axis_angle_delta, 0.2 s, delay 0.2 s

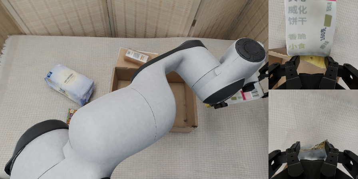R 538 -519 193, 1 14 -99, -98 -18 -4, 55. L 498 -315 193, 6 -9 -99, -98 -19 -4, 55. Camera 215 -27 876, 41 1 -91, 2 -100 0

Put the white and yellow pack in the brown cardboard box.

right position: 0.6 13.8 3.2; rotation: 0.05 -0.12 -0.99 5.5; gripper: 5.5
left position: 2.4 10.1 3.4; rotation: 0.03 -0.02 -1.00 5.8; gripper: 5.5
